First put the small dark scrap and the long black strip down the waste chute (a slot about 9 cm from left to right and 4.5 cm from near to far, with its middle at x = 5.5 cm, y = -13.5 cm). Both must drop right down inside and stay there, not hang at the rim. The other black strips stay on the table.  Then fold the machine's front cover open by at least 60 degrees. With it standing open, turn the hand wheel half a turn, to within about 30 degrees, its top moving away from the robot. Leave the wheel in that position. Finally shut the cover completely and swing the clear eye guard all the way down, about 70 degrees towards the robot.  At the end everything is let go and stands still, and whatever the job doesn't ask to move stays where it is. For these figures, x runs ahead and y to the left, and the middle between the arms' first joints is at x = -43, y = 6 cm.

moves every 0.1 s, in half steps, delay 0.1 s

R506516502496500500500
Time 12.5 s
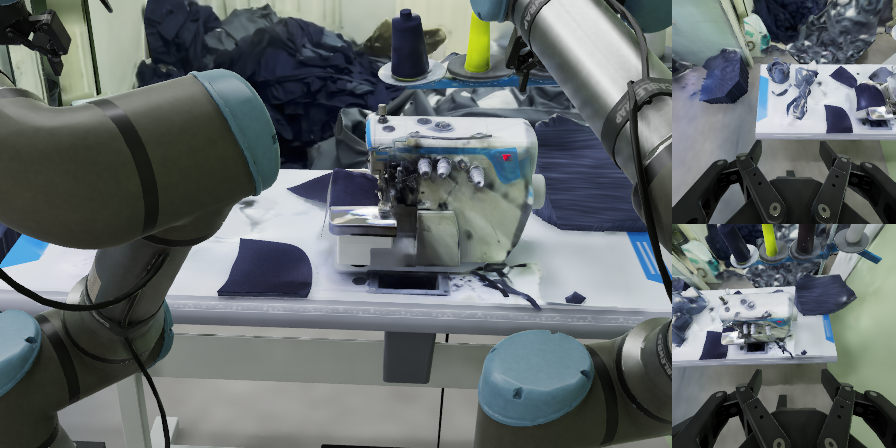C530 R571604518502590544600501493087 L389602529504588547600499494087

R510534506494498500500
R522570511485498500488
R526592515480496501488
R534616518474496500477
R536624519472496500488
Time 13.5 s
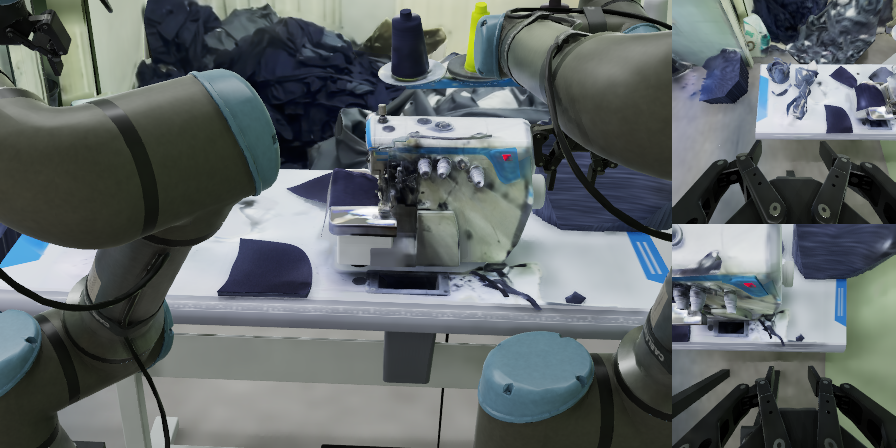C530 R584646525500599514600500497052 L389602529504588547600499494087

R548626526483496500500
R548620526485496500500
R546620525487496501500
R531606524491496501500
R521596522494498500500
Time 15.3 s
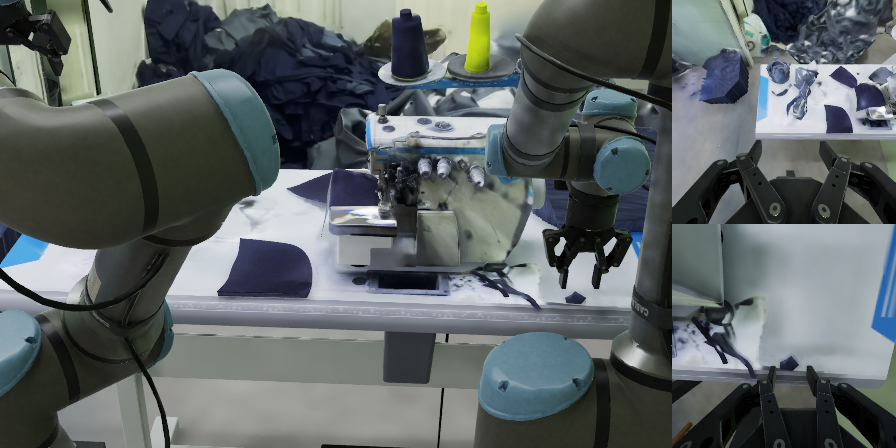C530 R596695535500600500600500499050 L389602529504588547600499494087

R499526497500506500500
R499520497
R498520499
R498514499
R500506500
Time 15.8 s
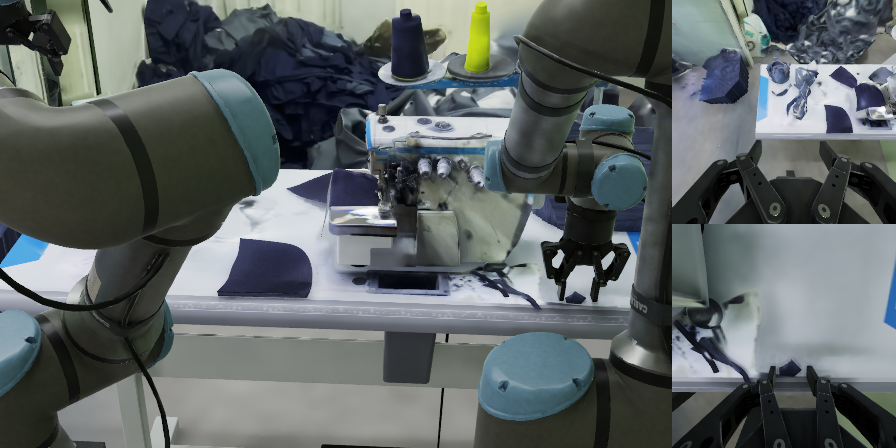C530 R596701535500600500600500495050 L389602529504588547600499494087

hold
hold
R500500500500500500460
R499500502500500500460
R499500502500500500460
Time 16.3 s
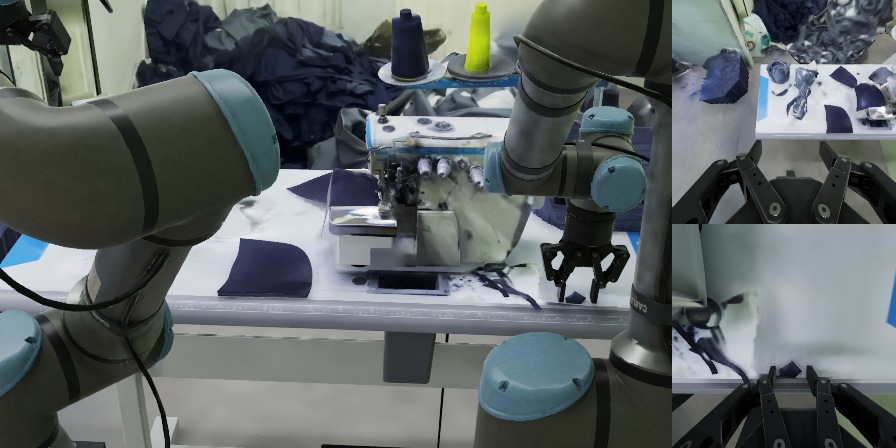C530 R596701535500600500600500495042 L389602529504588547600499494087

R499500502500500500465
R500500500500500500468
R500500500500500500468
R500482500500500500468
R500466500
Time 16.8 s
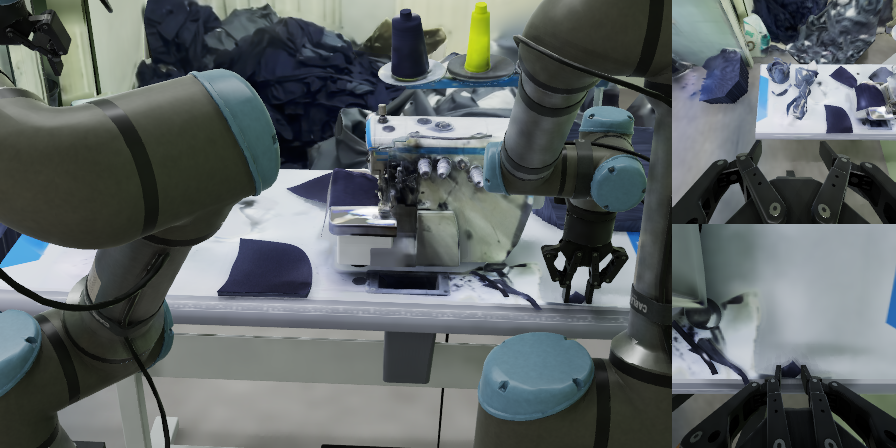C530 R596701535500600500600500495033 L389602529504588547600499494087

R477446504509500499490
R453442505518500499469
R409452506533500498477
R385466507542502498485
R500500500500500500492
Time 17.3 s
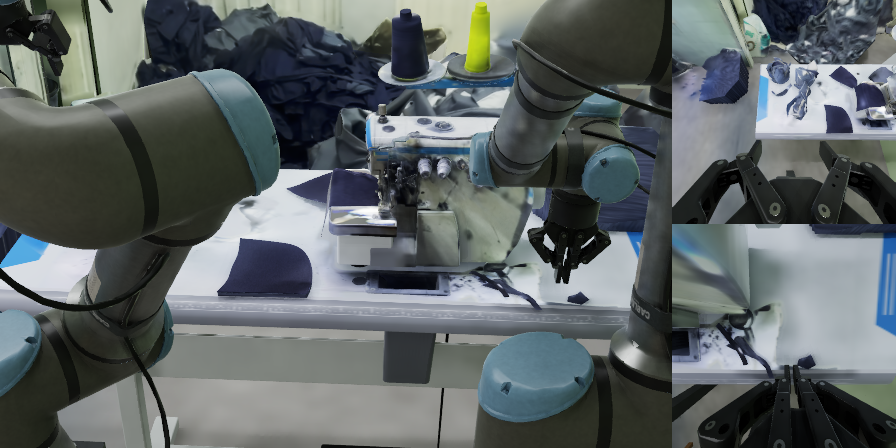C530 R585691536501599513600500495004 L389602529504588547600499494087

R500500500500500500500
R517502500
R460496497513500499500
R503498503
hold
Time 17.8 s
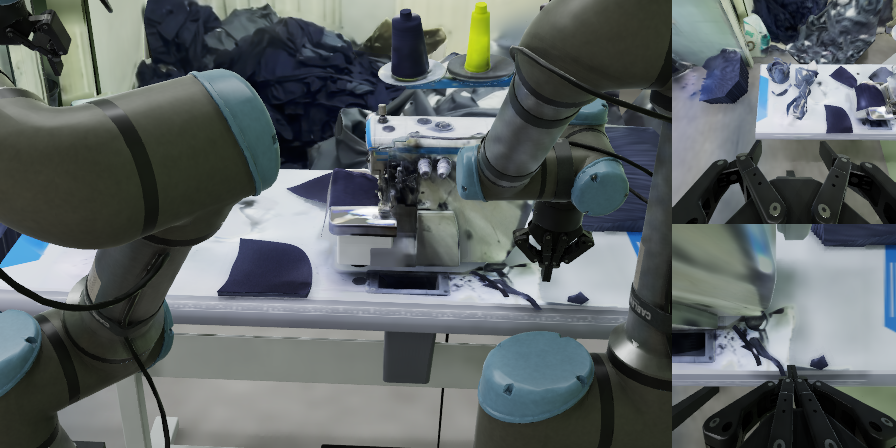C530 R582690536501599517600500495000 L389602529504588547600499494087

hold
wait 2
R517504500494486500535
R535508499487474499535
R557514497481458499540
R566518497477452497532
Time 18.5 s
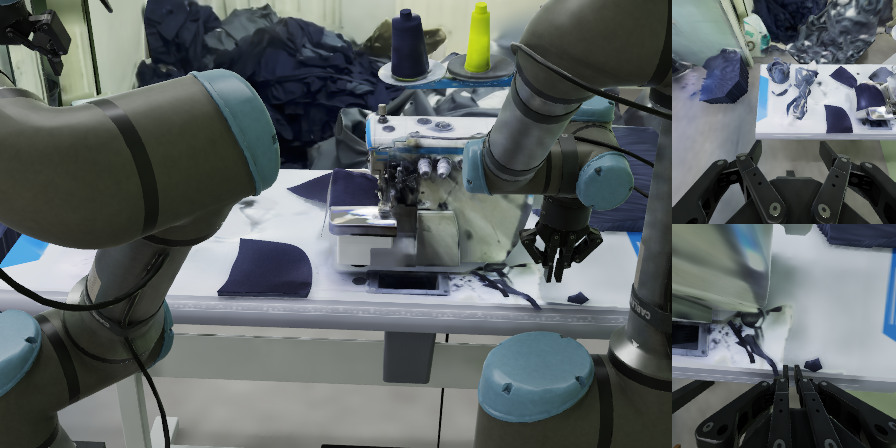C530 R586691536500599512600499506018 L389602529504588547600499494087

R559516498480456496524
R546514497484468498513
R522506498494484500505
R512504498497494501500
hold
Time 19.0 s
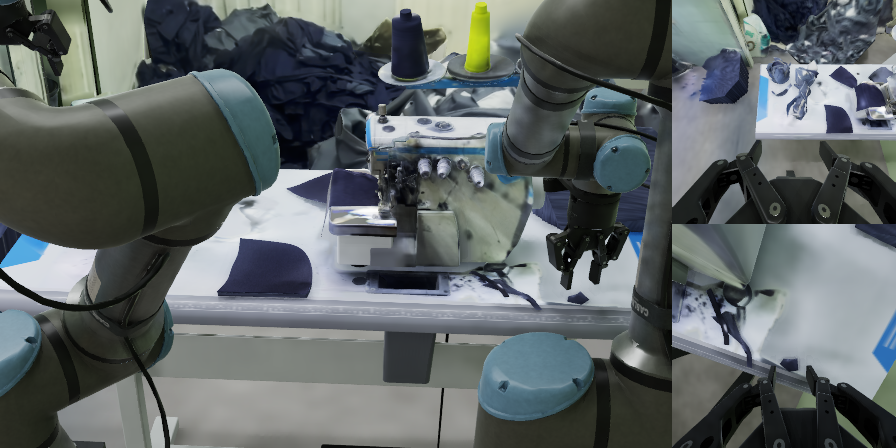C530 R597694536500600500595500531049 L389602529504588547600499494087

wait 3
R499502497
R499504497
R500506500
R499506502
R500506500
